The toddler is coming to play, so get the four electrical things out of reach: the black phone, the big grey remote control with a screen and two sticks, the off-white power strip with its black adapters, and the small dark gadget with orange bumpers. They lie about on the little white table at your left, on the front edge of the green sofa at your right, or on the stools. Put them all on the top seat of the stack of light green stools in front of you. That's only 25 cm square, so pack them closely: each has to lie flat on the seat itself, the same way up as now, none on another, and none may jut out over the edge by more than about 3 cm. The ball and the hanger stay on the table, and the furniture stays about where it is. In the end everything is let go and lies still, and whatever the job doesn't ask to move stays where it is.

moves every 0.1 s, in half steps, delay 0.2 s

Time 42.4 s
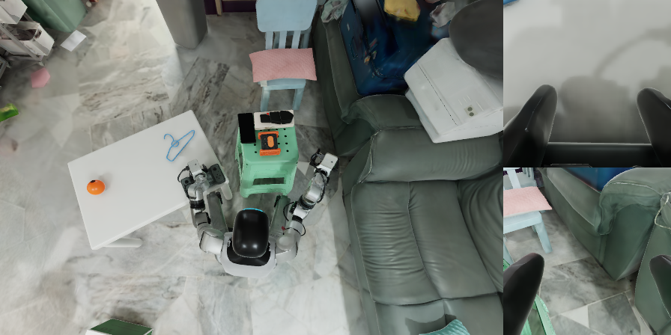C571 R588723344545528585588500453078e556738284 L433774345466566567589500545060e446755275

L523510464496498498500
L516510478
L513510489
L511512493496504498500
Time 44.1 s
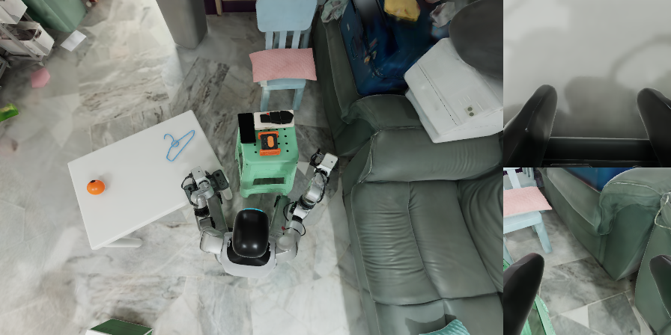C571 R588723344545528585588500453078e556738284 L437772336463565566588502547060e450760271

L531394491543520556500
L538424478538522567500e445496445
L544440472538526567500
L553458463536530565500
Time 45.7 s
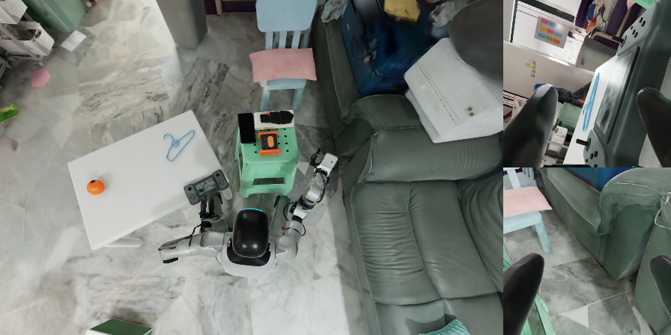C571 R588723344545528585588500453078e556738284 L451764304506493600526596505060e421734245

L488542495495516531506
L496520498497510516500
L502508496499506506500
L504500498
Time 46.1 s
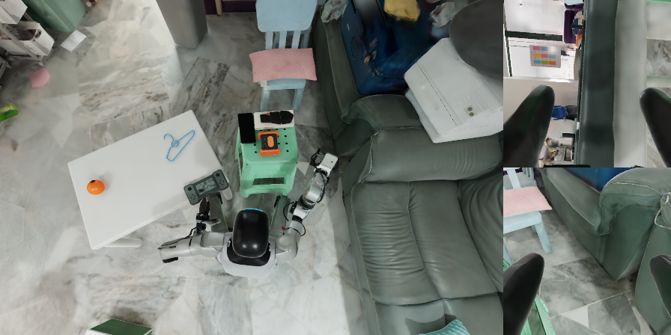C571 R588723344545528585588500453078e556738284 L448774303516500599502600499065e421735245

hold
L504498500
L504498498
hold
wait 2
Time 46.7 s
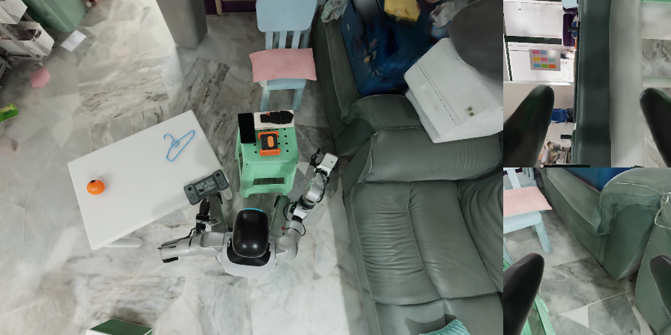C571 R588723344545528585588500453078e556738284 L448774303518501598501600499065e421735245

hold
hold
L504496524500504502500
L510492547500508500500
L513494555500506500500
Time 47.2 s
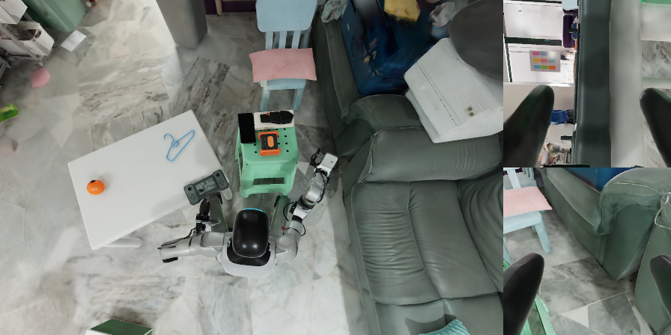C571 R588723344545528585588500453078e556738284 L448774303519501598501600499065e421734246

L508500547
L503502536
L503502528
L501500516
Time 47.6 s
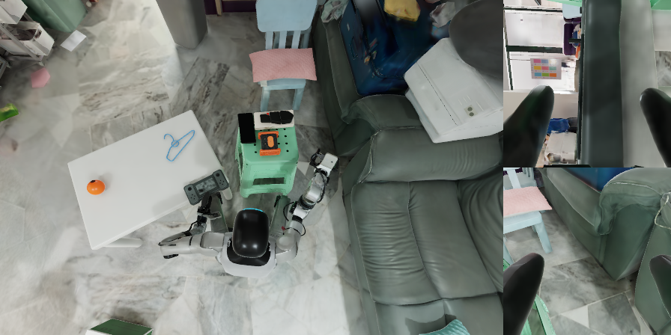C571 R588723344545528585588500453078e556738284 L451773311523500597500600500065e421735250

L499500508
L496498504
L496498504
L496498504
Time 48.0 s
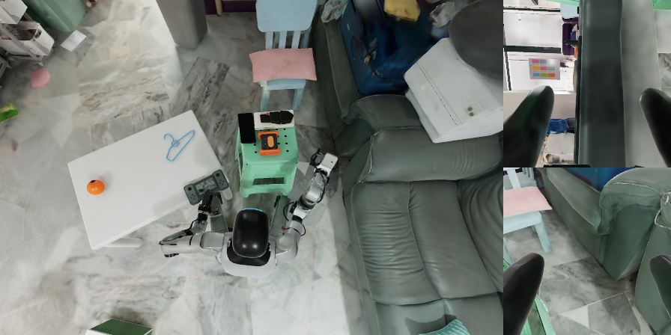C571 R588723344545528585588500453078e556738284 L451773313523501597500600499065e422736251

L498498504
L498498504
hold
hold
hold
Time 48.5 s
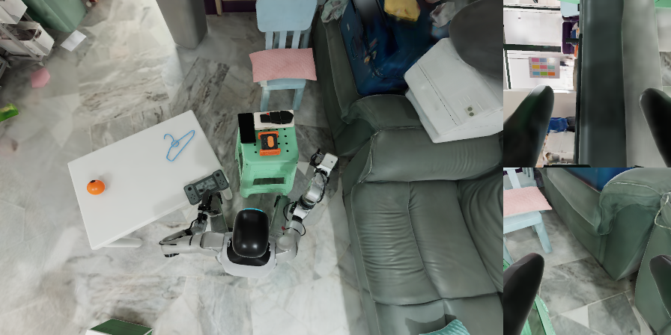C571 R588723344545528585588500453078e556738284 L451773313522501598500600499065e422736251

hold
hold
L500500500500500500460
L500500500500500500460
L500500500500500500460
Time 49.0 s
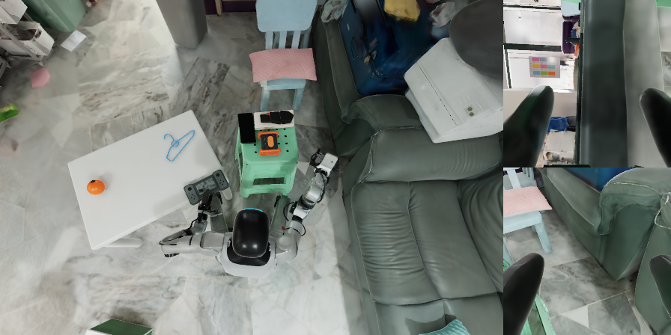C571 R588723344545528585588500453078e556738284 L451773314522501598500600499059e422736251

L500498500502500500466
L500498500502500500467
L500498500502500500467
hold
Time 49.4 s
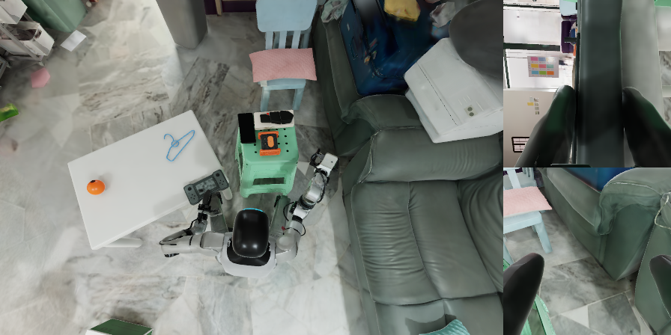C571 R588723344545528585588500453078e556738284 L451774314521502598500600498033e422736251

L500480500
L500462502
L507422505504502500490
L511388511512504499490
L541358512532512495490
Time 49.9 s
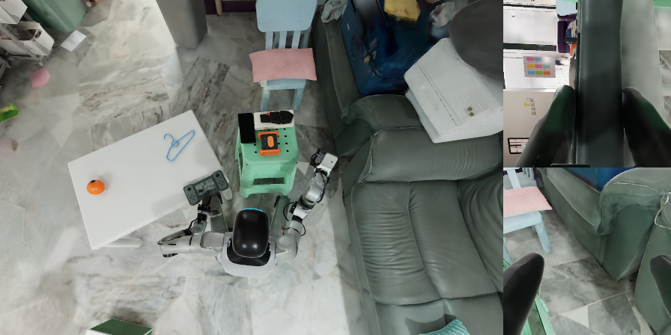C571 R588723344545528585588500453078e556738284 L450772313521505598500600494033e421733251

L567348510545518492490
L591352504556526493490
L604358500560534499490
L623378509554540501490
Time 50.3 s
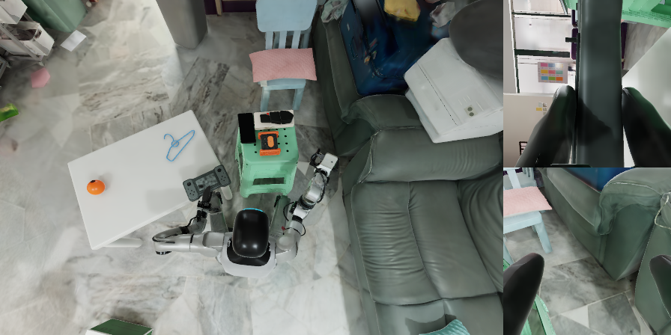C571 R588723344545528585588500453078e556738284 L456753314527494596501600506033e419724254

L632402514541540504490e515568535
L636422520527536508490e527578552
L638430518519534512490
L640432515511530515490
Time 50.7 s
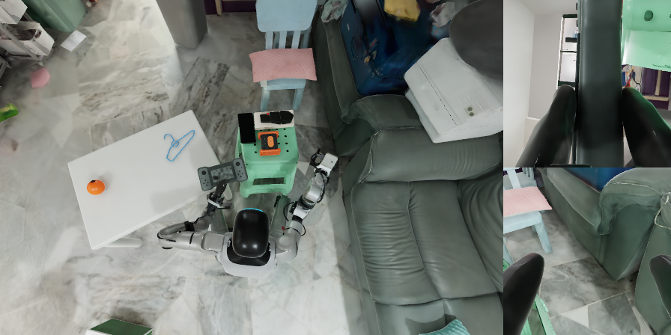C571 R588723344545528585588500453078e556738284 L477735318546472584505595529033e422731260

L638438514505524516490
L635450508495516512490
L635458502489510509490e631542596
L613486502476500504490e639540568
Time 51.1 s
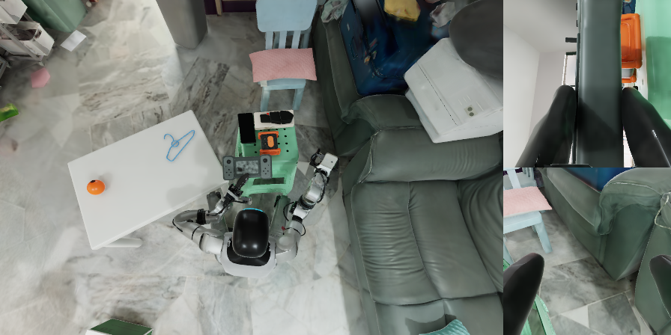C571 R588723344545528585588500453078e556738284 L503726322564475573504596529033e433743275

L593506506470490499490
L554508517474484496490
L536500521483486493490
L512482517499490494490
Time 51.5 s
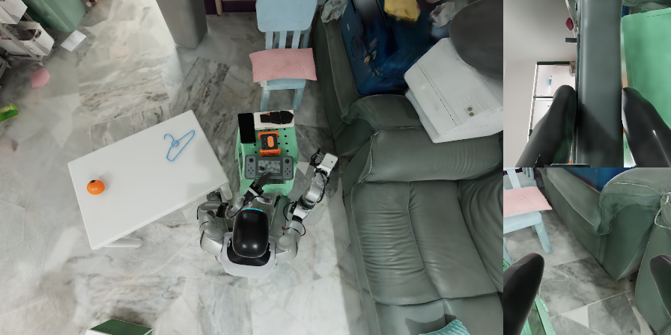C571 R588723344545528585588500453078e556738284 L524729322566494575499600508033e455750287

L505470508507494491490
L500464502511498493490
L500464500511500493490
L500464498511500493490
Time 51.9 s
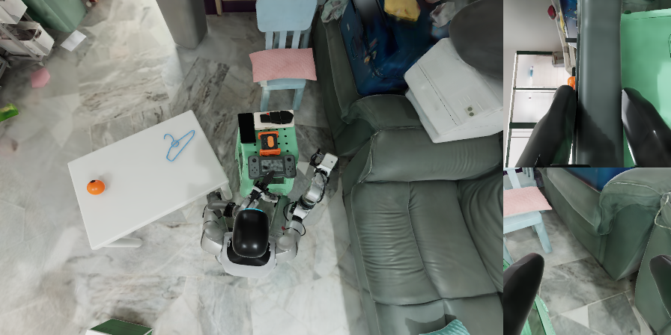C571 R588723344545528585588500453078e556738284 L527732324562502578498600499033e462750288

L500464498511500493490
L500466498511500491490
L500474498509500493490
L502486498506500495490
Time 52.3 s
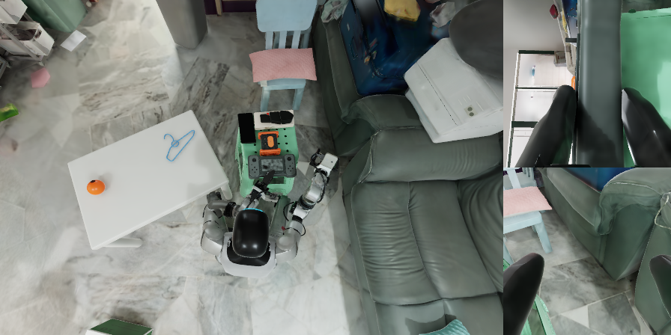C571 R588723344545528585588500453078e556738284 L527730324562500579499600501033e462750288

L502494498
hold
hold
hold
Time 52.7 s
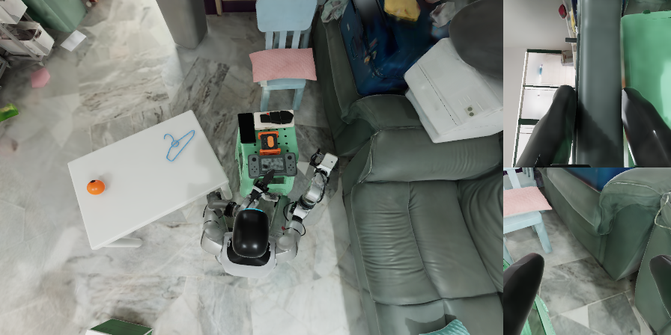C571 R588723344545528585588500453078e556738284 L527728324562496579502600504033e463750288

hold
L500512504
L501524506500502498490
L501534512
L501542516494504501490
L500528524
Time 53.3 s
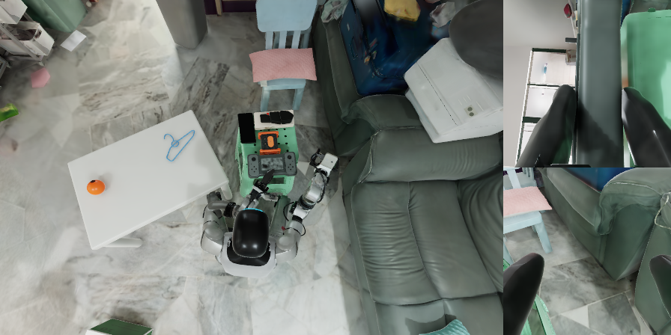C571 R588723344545528585588500453078e556738284 L527729325561493579504600506033e462751288

L499520530
L499514532
L497512534
L495512535
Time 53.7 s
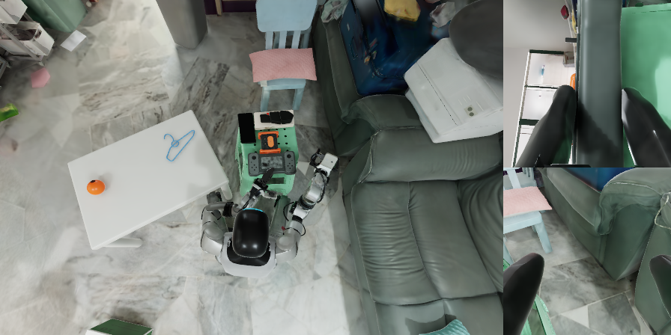C571 R588723344545528585588500453078e556738284 L527732329563493578504600506033e460752286

L495510537
L495510533
L495510531
L495510529
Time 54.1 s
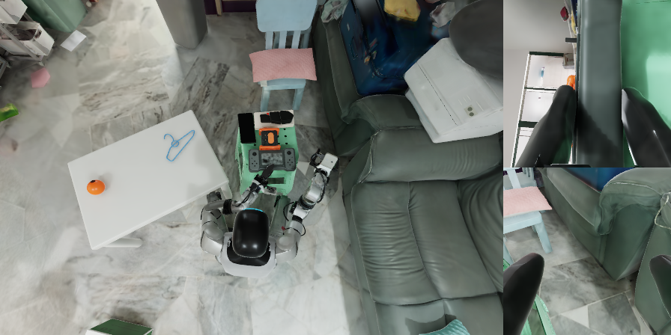C571 R588723344545528585588500453078e556738284 L527733333564493577504600506033e459751287

L495510529
L496510520494498501490
L495510514492498503490
L495510509492498503490
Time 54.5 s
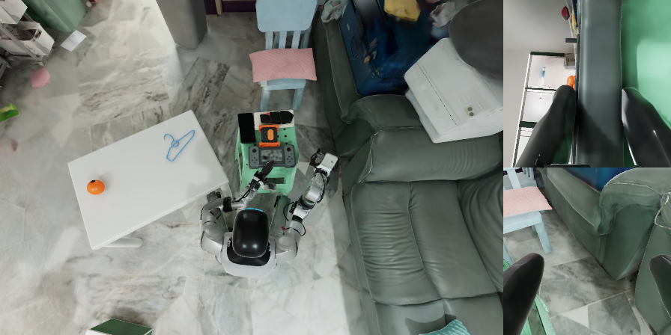C571 R588723344545528585588500453078e556738284 L527733337564492577504600507033e459750288

L495510509494498501490
L495510507494498501490
L495510507494498501490
L495510507494498501490
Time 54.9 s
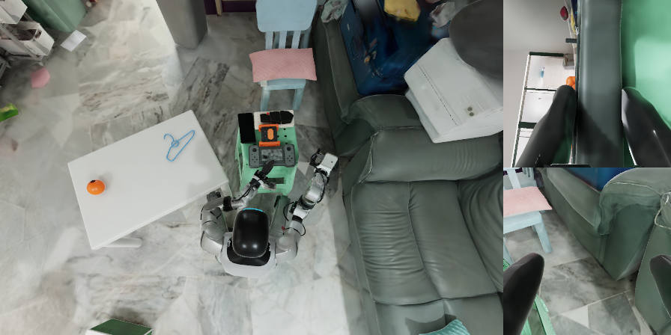C571 R588723344545528585588500453078e556738284 L528733338564493577504600506033e459750288

L494510505
L494510505
L496510504
L496510502
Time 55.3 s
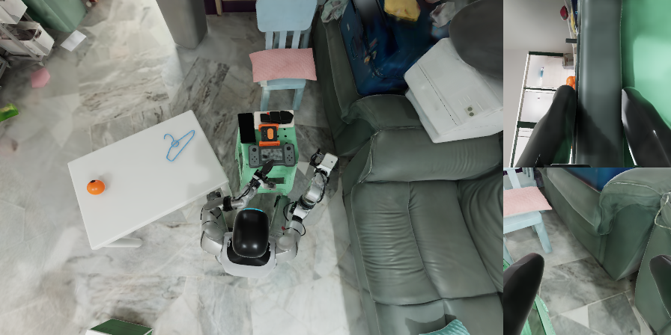C571 R588723344545528585588500453078e556738284 L527733338564493577505600505033e459750288

L496510502
L496508502
L496508502
L498512500498498502529
L498514498498498502529
L501514494498500502525
L501520494496500504507
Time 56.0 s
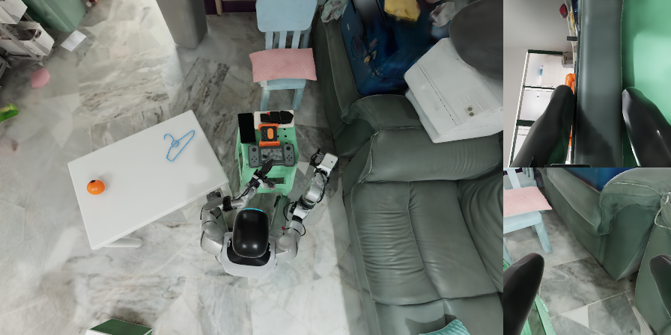C571 R588723344545528585588500453078e556738284 L527733338563493577505600505045e459750288

L502516496
L502512496
L504508496
L504508496
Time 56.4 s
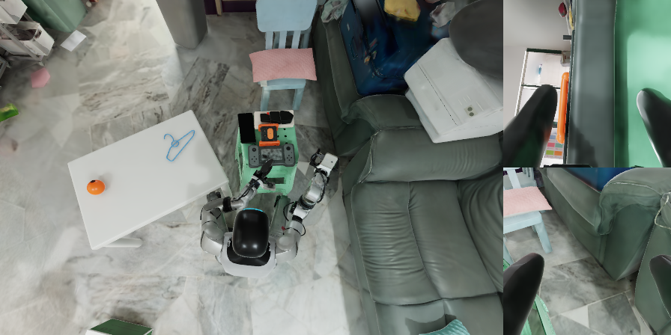C571 R588723344545528585588500453078e556738284 L526735338563494578505600504060e459751287

L504508496
L500508476
L496504454
L499496448
L504492451504506500500
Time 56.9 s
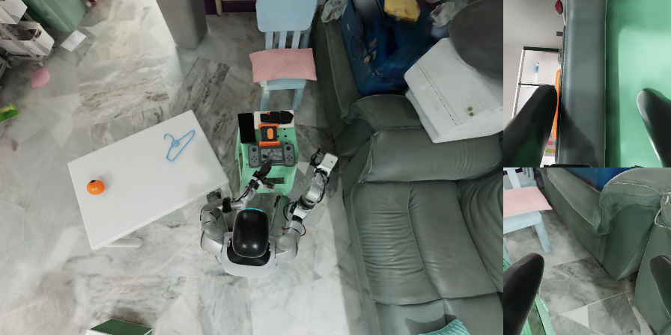C571 R588723344545528585588500453078e556738284 L525737337561496579504600503060e458751287

L505492469504504500500
L508494481
L509494489
L509496489
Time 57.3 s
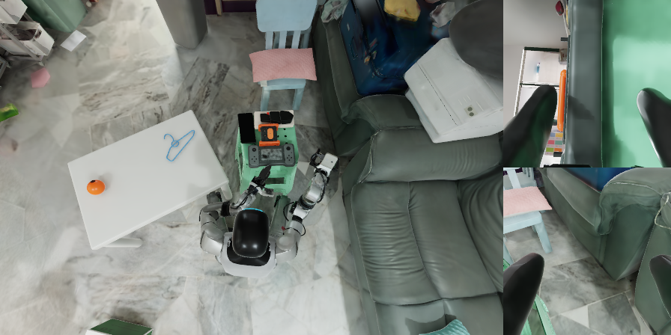C571 R588723344545528585588500453078e556738284 L524736331561495579503600503060e457753285

L509496489
L509494489502506498500
L509496491
L506498495
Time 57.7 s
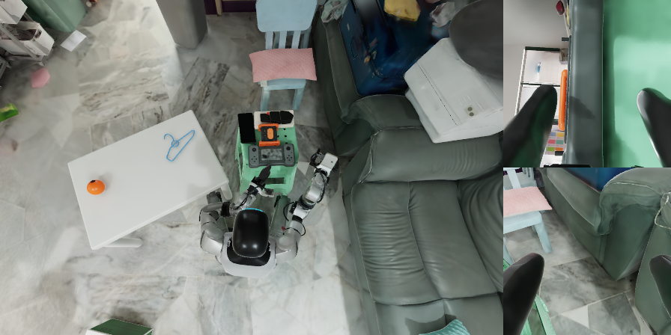C571 R588723344545528585588500453078e556738284 L524736331561495579503600504061e457753285

hold
hold
hold
hold
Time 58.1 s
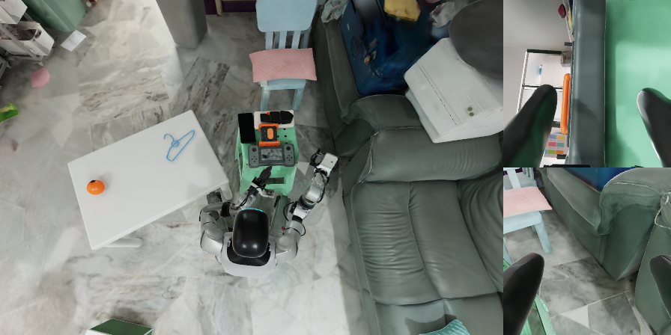C571 R588723344545528585588500453078e556738284 L525736330563494578504600505061e457753285

hold
L500500500500500500460
L500500500500500500460
L500500500500500500461
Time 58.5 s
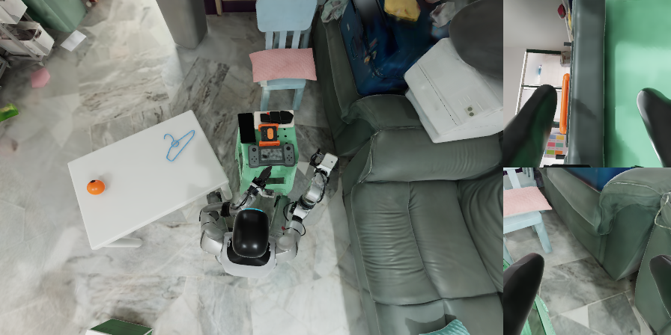C571 R588723344545528585588500453078e556738284 L525736330563494578504600504054e457753285

L500500500500500500480
L500500500500500500492
hold
hold
